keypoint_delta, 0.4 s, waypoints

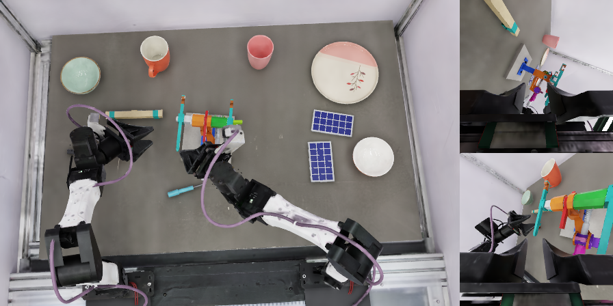R -106 1224 330, -54 33 77, 69 71 18, 33. L -232 1299 397, 60 44 67, 17 -88 44, 49. Camera 1441, 0 97 26, 100 0 0

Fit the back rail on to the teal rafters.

R514480513487500490493506495 L473478504458585490449558443
